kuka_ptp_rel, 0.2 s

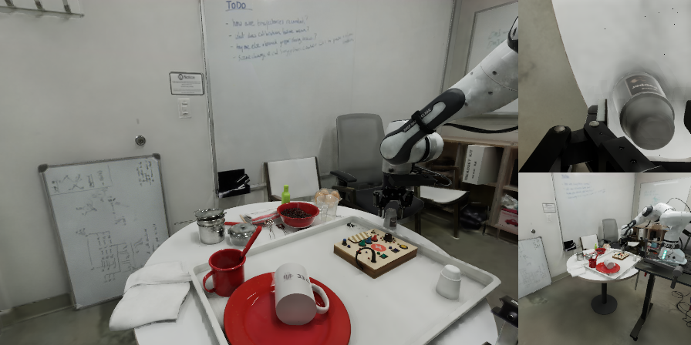R joints -44 73 22 -68 -31 134 15, 638 -334 44, -2 2 -100, 48 88 0, 60. Camera 127 485 445, 85 -46 -26, -48 -87 -3

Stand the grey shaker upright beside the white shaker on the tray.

PTP_REL {A1 0.10, A2 0.08, A3 -0.10, A4 0.19, A5 0.31, A6 -0.03, A7 -0.32}
GRIP(18.6)
